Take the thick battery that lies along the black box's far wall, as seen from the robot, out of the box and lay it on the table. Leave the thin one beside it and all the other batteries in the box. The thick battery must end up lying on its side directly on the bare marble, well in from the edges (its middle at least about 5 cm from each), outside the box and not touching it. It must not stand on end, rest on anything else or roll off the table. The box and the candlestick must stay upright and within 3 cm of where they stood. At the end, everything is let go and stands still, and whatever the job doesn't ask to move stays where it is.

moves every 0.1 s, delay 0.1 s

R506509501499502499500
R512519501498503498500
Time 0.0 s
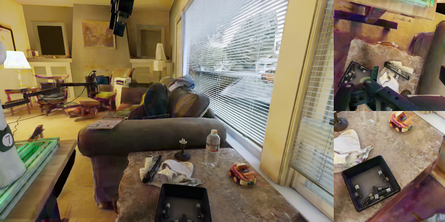C516 R468485358469594517464472589088e371413337

R523537503497506497500
R532552504496507496500
R540567505496509496500
R545576505495509496500
R547580506495510496479
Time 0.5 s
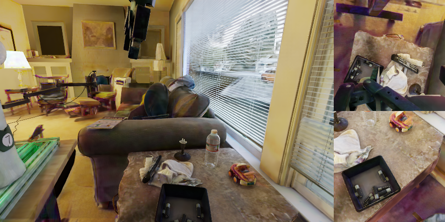C516 R477500359475595517468476592088e378412339

R548581507495511496479
R548580508495511495481
R549579510495512495491
R548580510495512494500
R548580511496513494500
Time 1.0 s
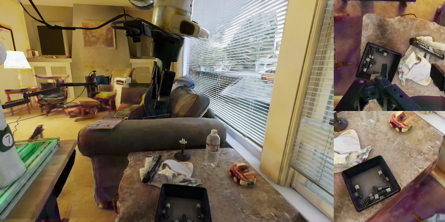C516 R494530360483598512479485596066e398413345

R548581511496513494500
R548581510496513495500
R550582510495512495500
R551583510496512495500
R551585510496511495500
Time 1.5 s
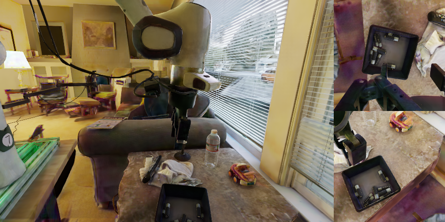C516 R510563362492599506493493600066e424424353

R550587510496511495500
R546586509496510495500
R543585509497510495500
R536575508498508495500
R531566507498507496500
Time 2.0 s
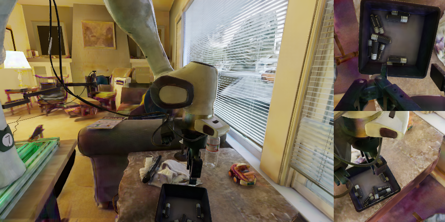C516 R522591363497600502503498600066e443440360

R524550506499505497500
R520538506500504497500
R516521506501503497500
R512510506501502498500
R510502506501502498500
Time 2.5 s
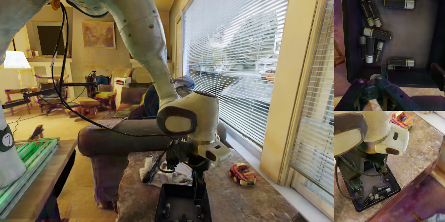C516 R526608364499600499507501600066e453455363

R509499505501502498500
R507499505
R506499505
R504500504
R503501503
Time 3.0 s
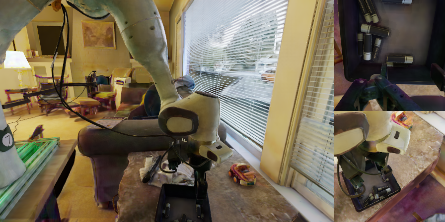C516 R528608364500600500508500600066e453456363

R502501501
hold
hold
hold
hold
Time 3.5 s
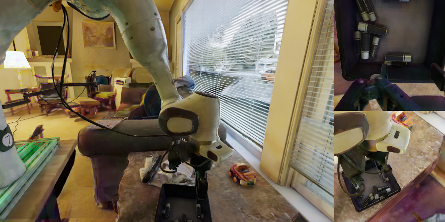C516 R529609365500600500508500600066e453457363

hold
R499508496
R498516493500501500500
R498524492500502500500
R499529491501503500500
R501529494
R502527497501502500500
R503522499
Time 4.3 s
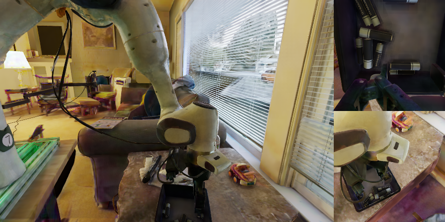C516 R527617363500600500511500599066e456462363

R503518501
R503513501
R503509501
R503505500
R502502500
